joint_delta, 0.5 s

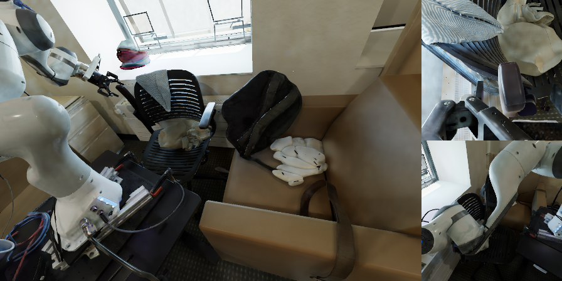R joints 49 51 12 -76 -49 104 -16, 493 488 105, 42 -51 -75, -91 -19 -38, 78. Camera 30 -551 533, 51 48 -71, 52 -83 -19

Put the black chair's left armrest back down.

R507539488543495509588455
